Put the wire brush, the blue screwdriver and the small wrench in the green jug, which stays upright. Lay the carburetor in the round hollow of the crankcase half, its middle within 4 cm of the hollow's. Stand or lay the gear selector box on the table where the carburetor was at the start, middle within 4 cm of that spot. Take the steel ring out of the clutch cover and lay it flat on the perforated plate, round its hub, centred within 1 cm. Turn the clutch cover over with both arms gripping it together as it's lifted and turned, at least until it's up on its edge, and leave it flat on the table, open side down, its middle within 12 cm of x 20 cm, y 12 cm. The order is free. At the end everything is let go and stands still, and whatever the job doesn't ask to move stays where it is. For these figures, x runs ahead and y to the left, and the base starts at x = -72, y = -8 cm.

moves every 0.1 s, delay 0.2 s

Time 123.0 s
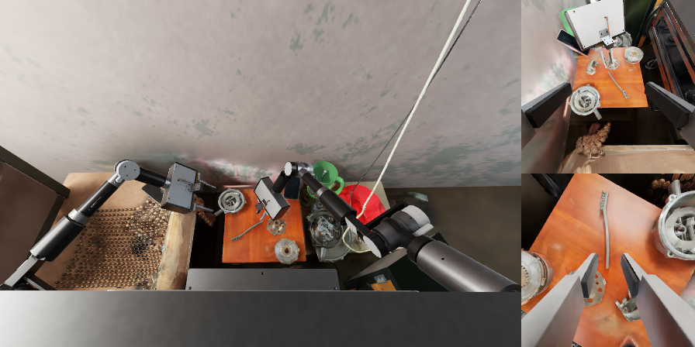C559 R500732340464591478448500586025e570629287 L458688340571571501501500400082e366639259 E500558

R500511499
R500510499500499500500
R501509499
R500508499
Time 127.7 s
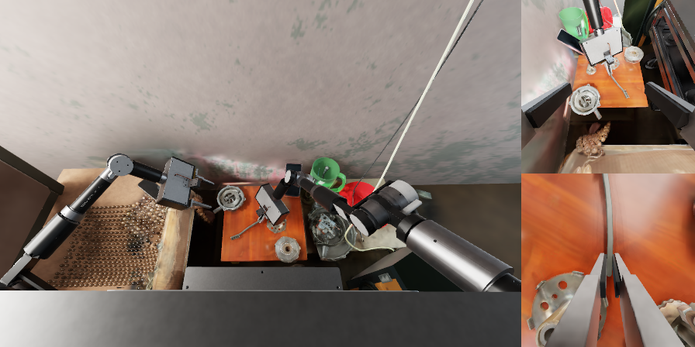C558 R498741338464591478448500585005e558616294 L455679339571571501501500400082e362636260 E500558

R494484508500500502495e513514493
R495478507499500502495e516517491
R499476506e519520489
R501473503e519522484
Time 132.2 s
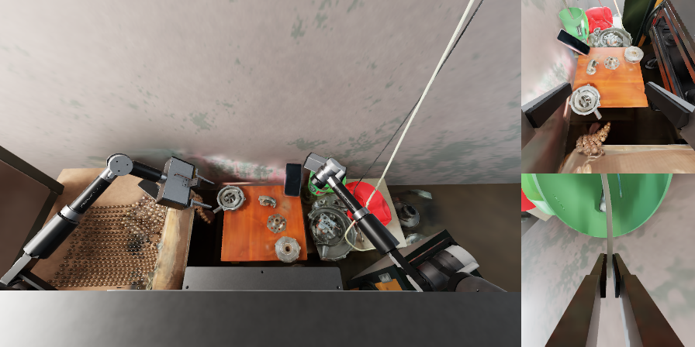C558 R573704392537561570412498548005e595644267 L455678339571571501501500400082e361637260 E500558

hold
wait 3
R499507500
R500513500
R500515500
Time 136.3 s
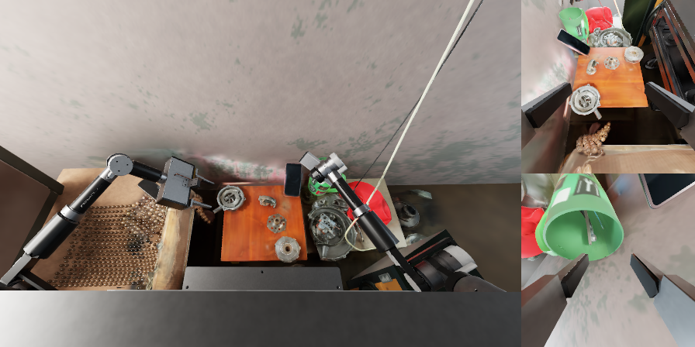C558 R560705386523577559430472565046e592643268 L455678339571571501501500400082e361637260 E500558

R450531476489523529500e485495509
R447526475487525530500e485494509
R446520475486525528500e485494508
R448515475485525526500e485494508
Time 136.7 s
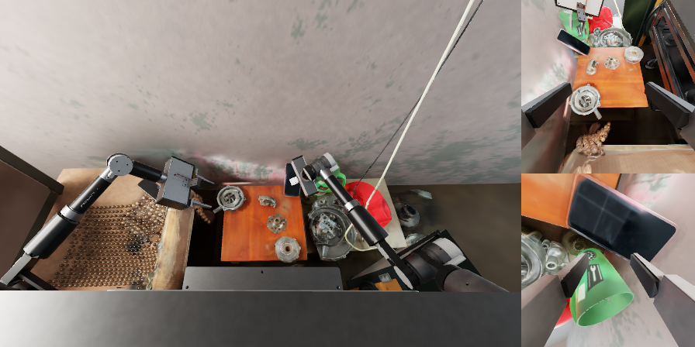C558 R541718377506590543468461586046e587641272 L455678339571571501501500400082e361637260 E500558

R450510476485525523500e486494507
R456506479485523520500e488495507
R461503482486520517500e489495506
R468501485488517513500e491496505
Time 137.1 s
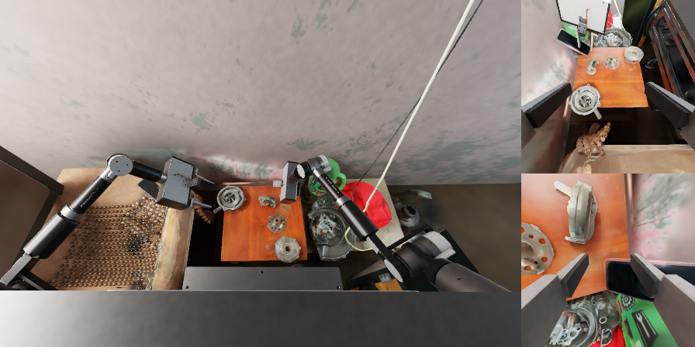C558 R517724365480596522521482596046e581638275 L455678339571571501501500400082e361637260 E500558

R477500489491512509500e493497503
R487500494495506505500e496499502
R495500498498502502500e499500501
hold
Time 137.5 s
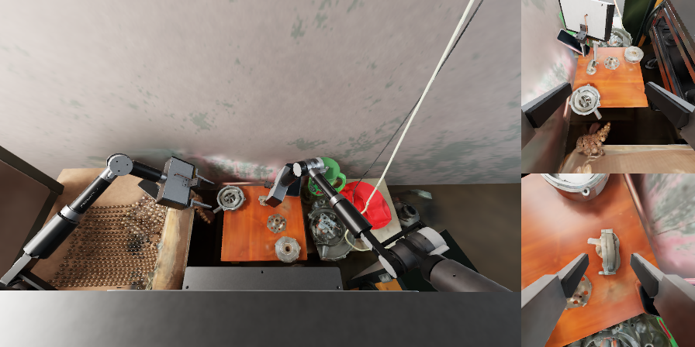C558 R507724360470594514540500592046e578637277 L455678339571571501501500400082e361636260 E500558

hold
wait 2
R499500501500495500500
R498500503500490500500
R498506503500493500500
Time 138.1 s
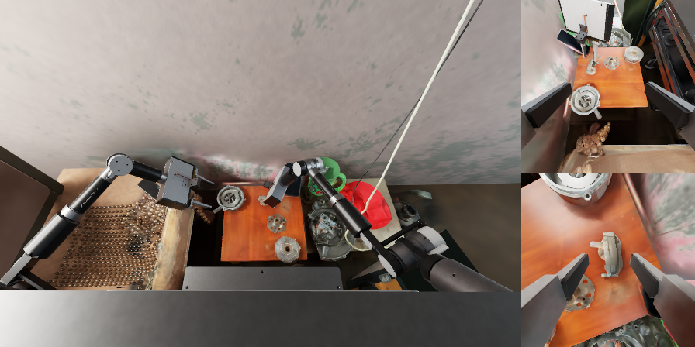C558 R507724361469594513538500593046e577636278 L455678339571571501501500400082e361636260 E500558

R499512502
R500514500500498500500
R500514500
R500510500500498500500
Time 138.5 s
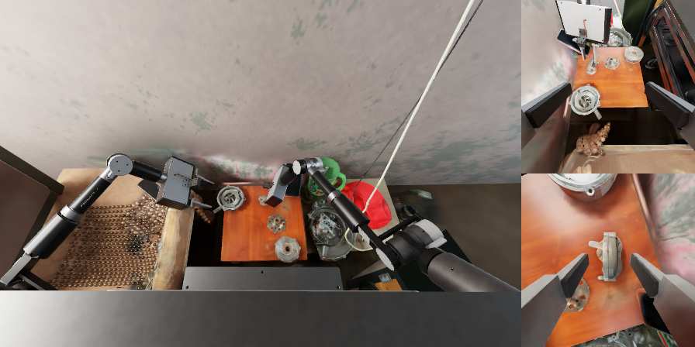C558 R506727361468594510531500595046e576634280 L455678339571571501501500400082e361636260 E500558

R500510500
R500513501
R499514500
R499512499
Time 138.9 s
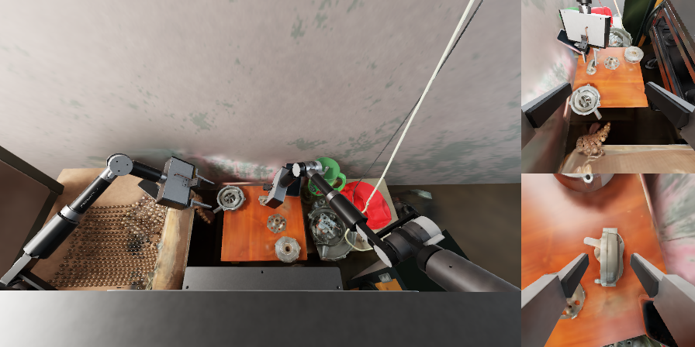C558 R506733361468594510529500596046e575633282 L455678339571571501501500400082e361636260 E500558

R500507499500500500460
R500502500500500500460
R500500501500500500479
R500500500500500500479
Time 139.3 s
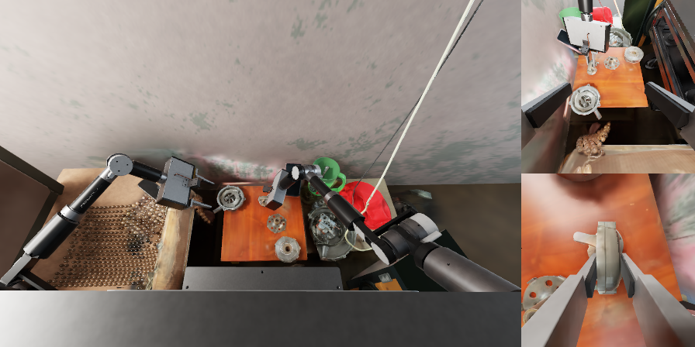C558 R506736362468594510529500596021e573632283 L455678339571571501501500400082e361636260 E500558

R500500500500500500479
R500490500
R500480500
R500471501
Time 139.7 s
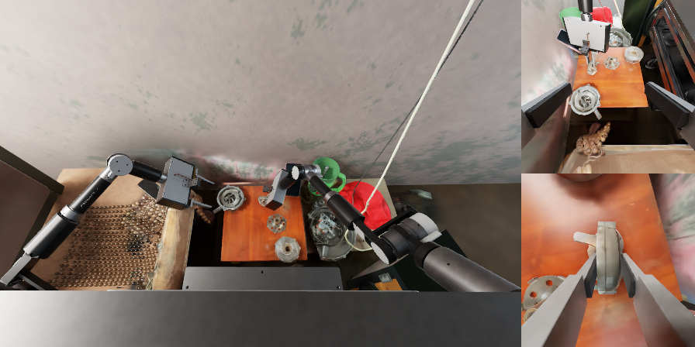C558 R506734360468594509529501596022e574632282 L455678339571571501501500400082e361636260 E500558

R500466501
R500471501e514504501
R500478502e513502503
R502490502
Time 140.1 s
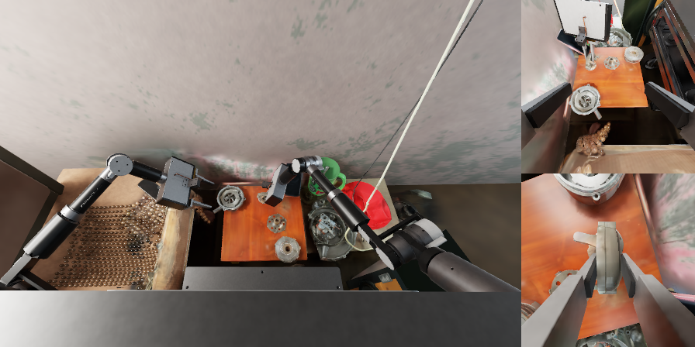C558 R505723360468594509529501596022e577634281 L455678339571571501501500400082e361636260 E500558

R500498501
hold
hold
hold
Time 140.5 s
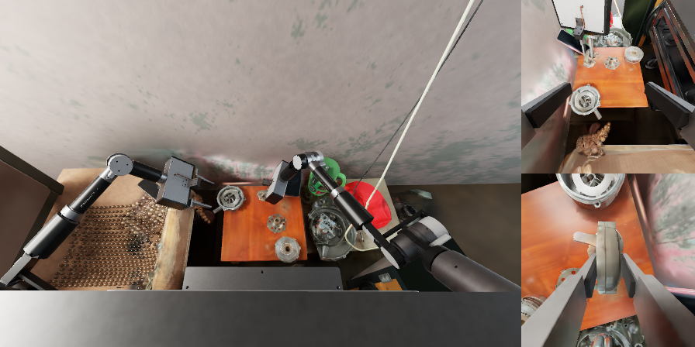C558 R506719361468594509529500596022e580635280 L455678339571571501501500400082e361636260 E500558

hold
R496505488500499500490e500505492
R488516458500495499490e498516470
R479526423499492499490e496526446
R472527401499491500490e495528428
R471519397500491501490e495523423
R476509411500492501490e496515432
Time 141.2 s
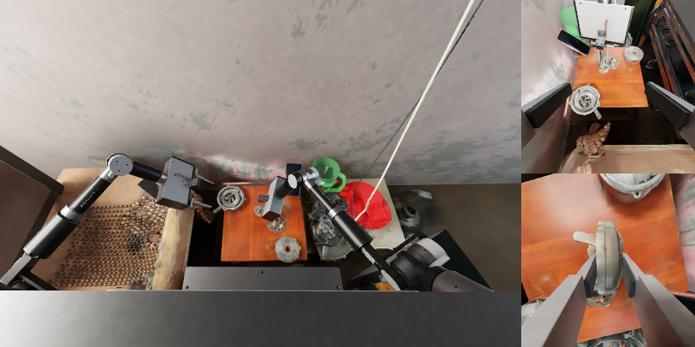C558 R500726340469595508521499598022e579641266 L455678339571571501501500400082e361636260 E500558

R485503443499495501490e497507456
R493500477e498502483
R498500495
hold
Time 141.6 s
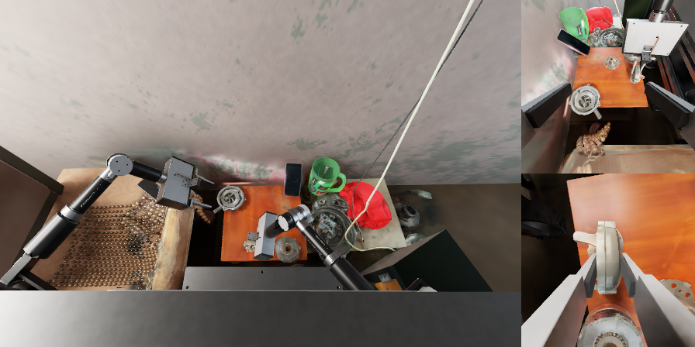C558 R492730309467594503512501599022e578647243 L455678339571571501501500400082e361636260 E500558

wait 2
R500507500
R500513500
R500510500
R500509500
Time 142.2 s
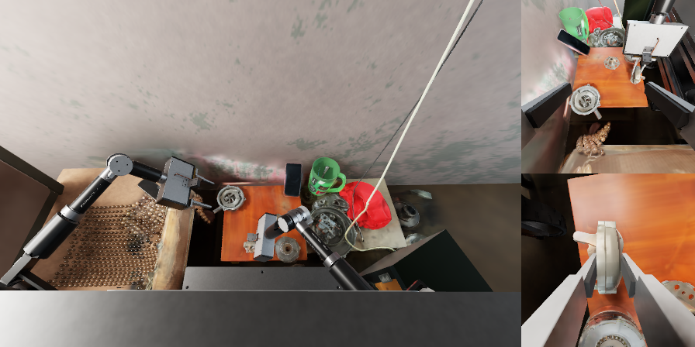C558 R492732309467594503512501599022e577647242 L455678339571571501501500400082e361636260 E500558

R500511500
R500507499
R500502500500500500525e505501505
R500501500500500500525e505501505
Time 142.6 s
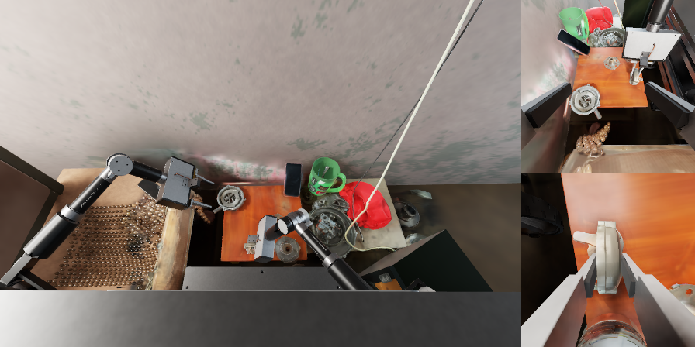C558 R492736309467594503512501599022e577647243 L455678339571571501501500400082e361636260 E500558

R501501501501500500513
hold
hold
hold
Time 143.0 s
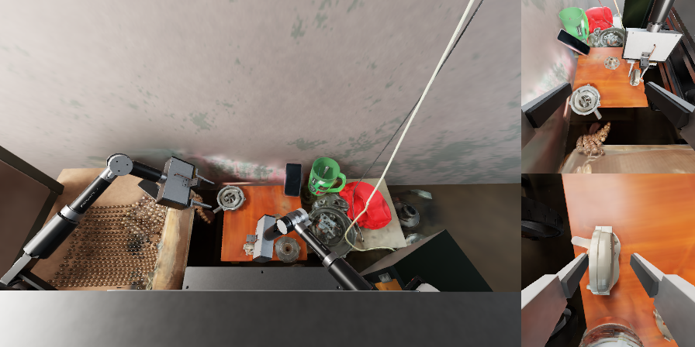C558 R491735309466594504512500599046e578647244 L455678339571571501501500400082e361636260 E500558

R500488500
R500476500
R499475501
R500478501
R500487500
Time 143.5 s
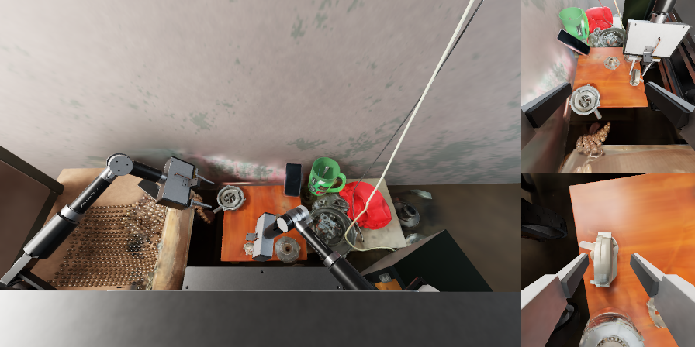C558 R490727309466594504512500599046e579648243 L455678339571571501501500400082e361636260 E500558

R499497500
Re503500504
Re503500504
hold
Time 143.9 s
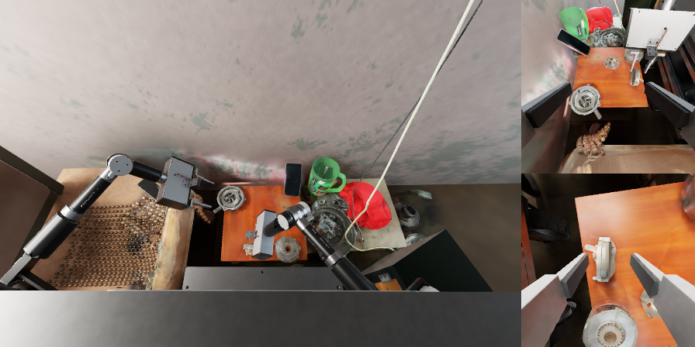C558 R490724309466594504512500599046e579648243 L455678339571571501501500400082e361636260 E500558

hold
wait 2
R503500503499502499500e501500504
R511497513498505498500e504500511
R522492526498510497500e508499519
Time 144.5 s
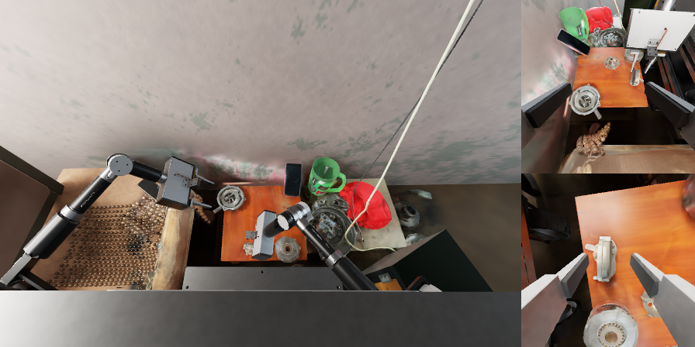C558 R491724309466594504513500599046e580648245 L455678339571571501501500400082e361636260 E500558

R532487539497515495500e512497526
R540482548497519494500e515495534
R545475554497523495500e518493538
R549470556497525495500e519490540
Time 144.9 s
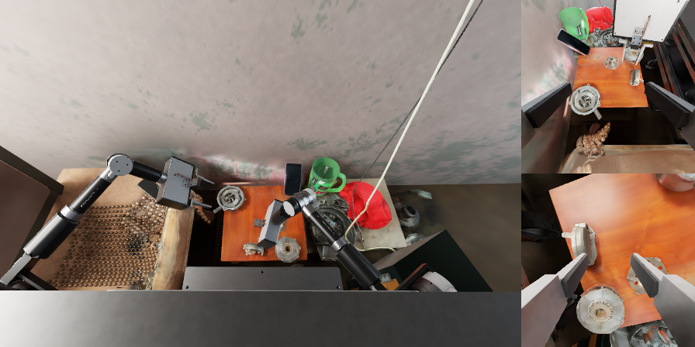C558 R504719323475597505534504594046e584646255 L455678339571571501501500400082e361636260 E500558

R552464558498526494500e520487543
R552459556498526494500e520484543
R550456553499526496500e520482541
R544457546500525497500e519482535
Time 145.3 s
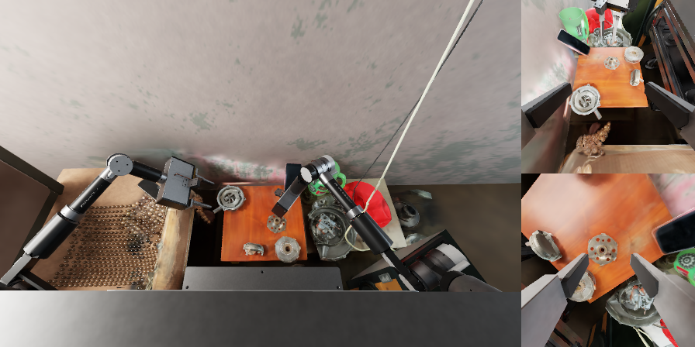C558 R522707343484598508564504576046e591642269 L455678339571571501501500400082e361636260 E500558

R540458539500523497500e516482532
R533463531501519497500e513484526
R525472523501514498500e511488519
R515483513501508499500e507493511
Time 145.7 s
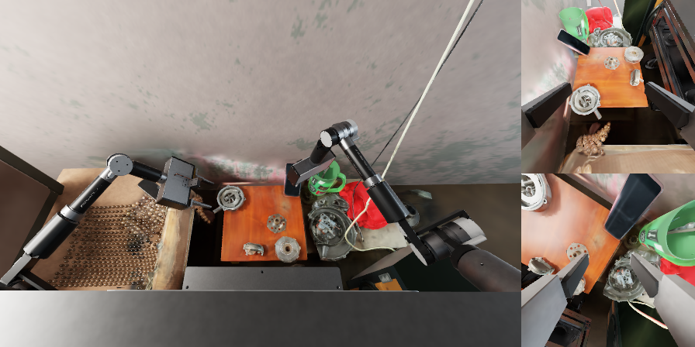C558 R542687362494599511589500545046e599635284 L455678339571571501501500400082e361636260 E500558

R506493506e503497504
R501499502
hold
hold
